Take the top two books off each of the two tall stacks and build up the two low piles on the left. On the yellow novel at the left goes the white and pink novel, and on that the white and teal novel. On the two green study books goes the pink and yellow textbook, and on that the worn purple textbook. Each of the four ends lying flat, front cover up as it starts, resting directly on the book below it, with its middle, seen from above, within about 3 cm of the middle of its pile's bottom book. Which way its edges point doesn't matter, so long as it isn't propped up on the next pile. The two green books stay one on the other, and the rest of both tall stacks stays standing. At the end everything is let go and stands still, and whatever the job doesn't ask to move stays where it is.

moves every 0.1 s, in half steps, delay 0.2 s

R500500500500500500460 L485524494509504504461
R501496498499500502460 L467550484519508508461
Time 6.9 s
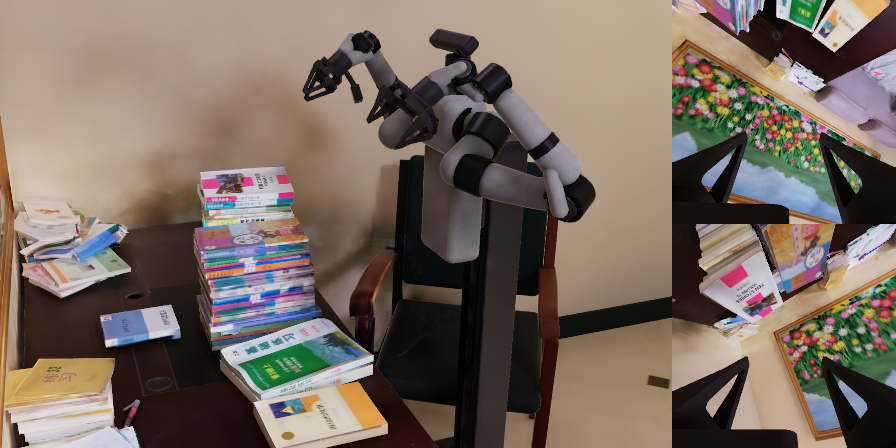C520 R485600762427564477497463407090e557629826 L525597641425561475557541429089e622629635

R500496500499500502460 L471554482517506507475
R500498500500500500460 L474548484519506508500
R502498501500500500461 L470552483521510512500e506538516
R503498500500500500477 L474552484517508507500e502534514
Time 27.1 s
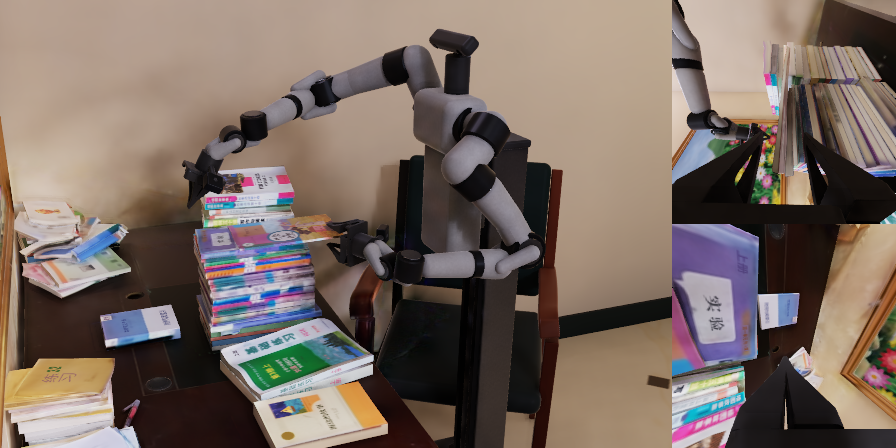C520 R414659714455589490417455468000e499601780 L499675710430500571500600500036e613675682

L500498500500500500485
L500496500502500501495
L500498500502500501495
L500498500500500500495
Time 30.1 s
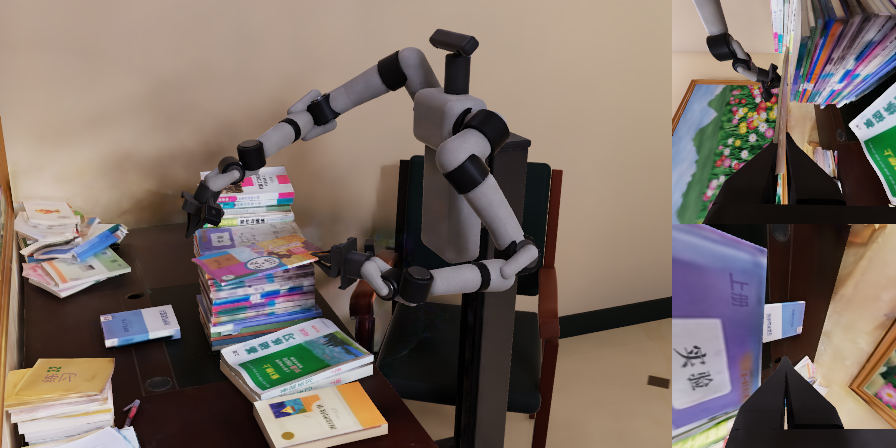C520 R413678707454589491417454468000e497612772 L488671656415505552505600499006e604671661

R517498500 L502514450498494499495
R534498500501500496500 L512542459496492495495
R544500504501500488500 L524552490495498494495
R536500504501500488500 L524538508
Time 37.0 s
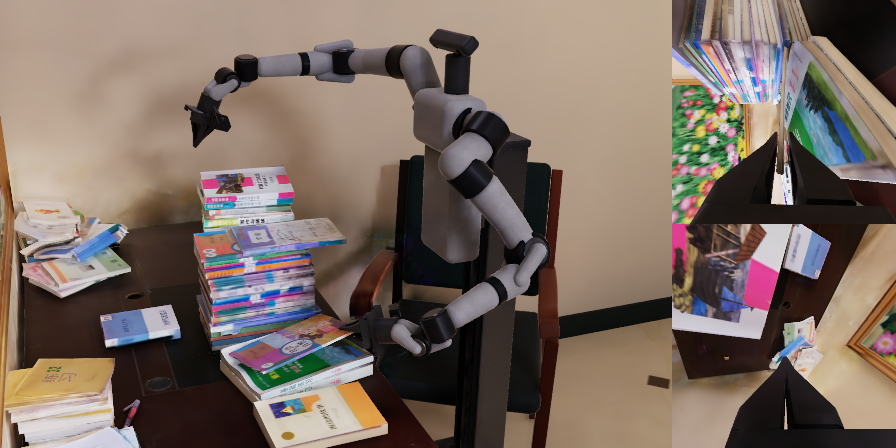C520 R410637775463593493423466446000e515585807 L504717661417530546527595485035e612672668

L520516492489500477500
L537508482494500488500
L553510474496500495500
L558510475
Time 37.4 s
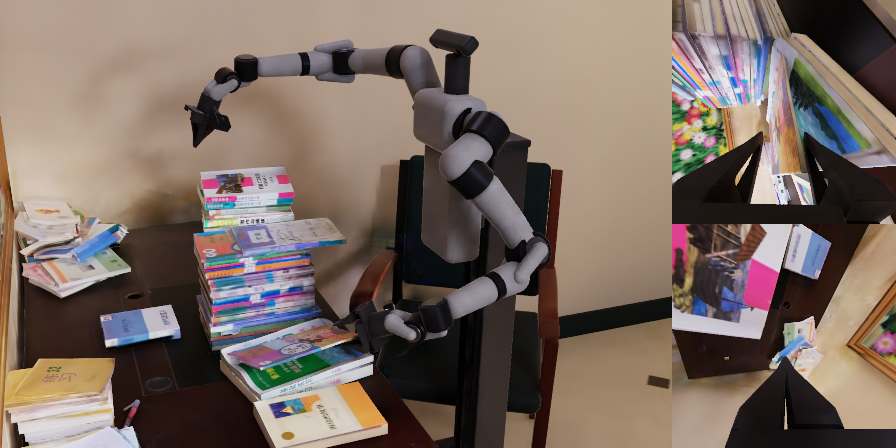C520 R410637775464593493423466446000e515585807 L506718659421545542539589478049e614672669

L552486476
L543466482
L527446507503504502500
L519442528505504504500
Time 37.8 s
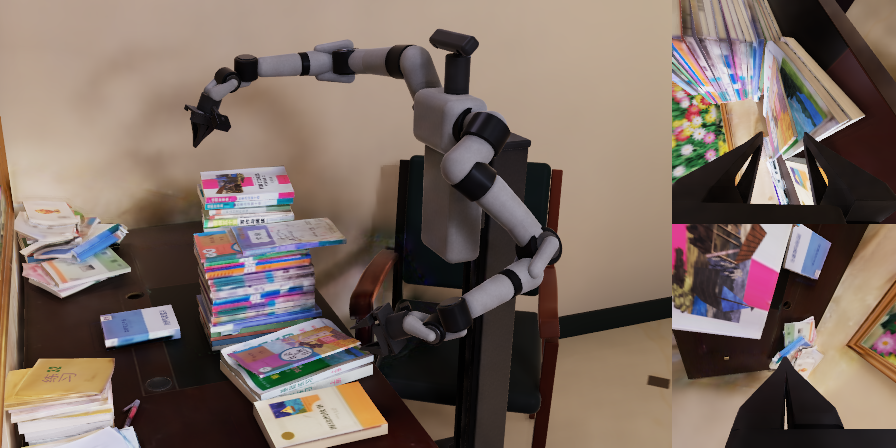C520 R410637775464593493423466446000e515585807 L515714654421545542539589478049e620669670

L506444563510508510500
L499450583514510515500
L496450591516512519500e501512553
L493444591516512522500e497514559
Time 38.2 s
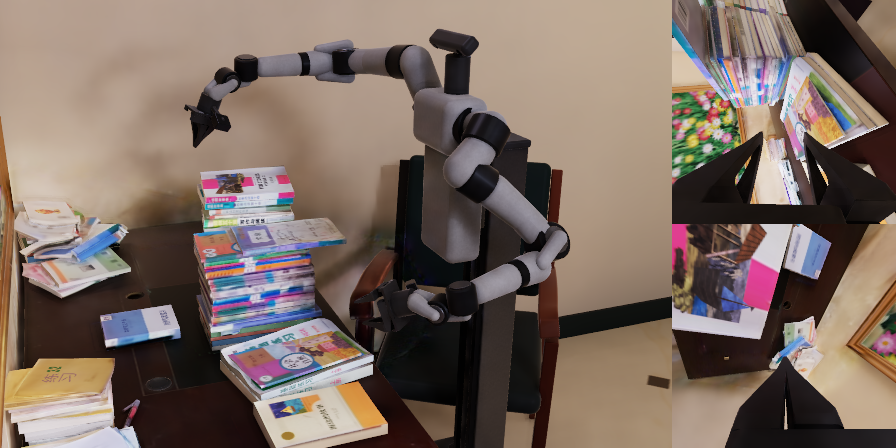C520 R410637775464593493423466446000e515585807 L516702664421537549531593481049e624669674

L490444589516510522500
L491444587515510521500
L493446589515510521500
L491444587515510521500
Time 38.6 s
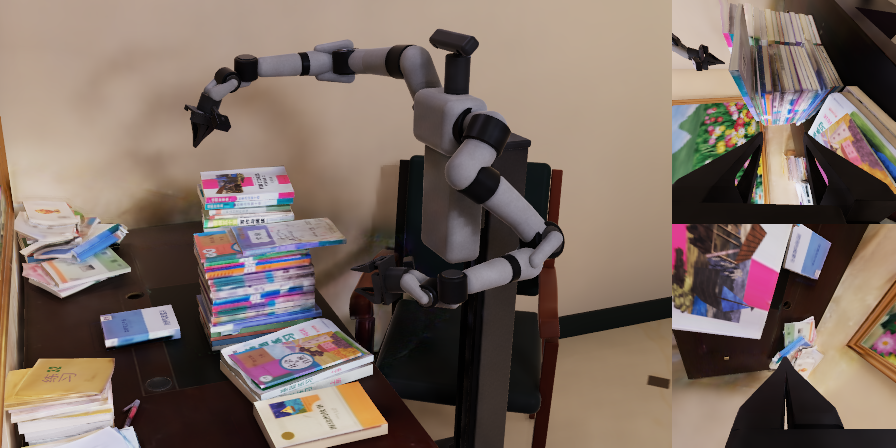C520 R410637775464593493423466446000e515585807 L513689683421517559514599490049e623671683

L488458575512508514500
L482468563509506511500
L485484541505504506500e485508528
L475494529
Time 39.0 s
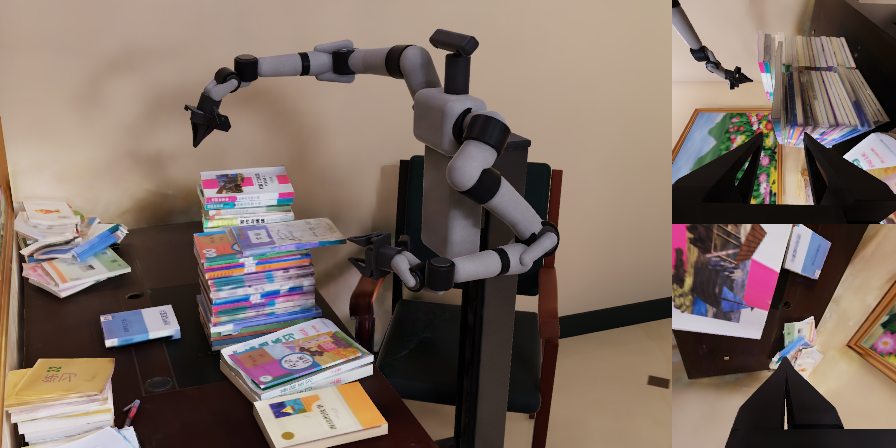C520 R410637775464593493423466446000e515585807 L511679700424502565502600499049e622672690

L466506523
L464508526
L477512508
L483512510
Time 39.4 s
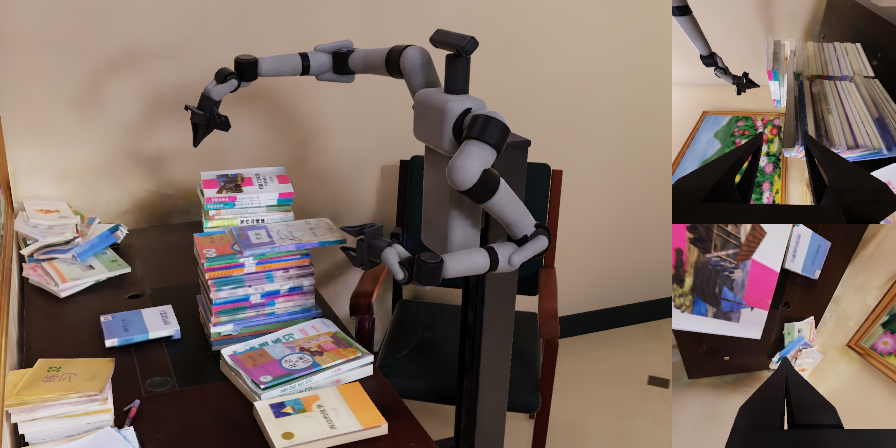C520 R410637775464593493423466446000e515585807 L505676706425498566499600501049e618673693

L482512512
L482512512e492502487
L484512506e496502482
L489514509
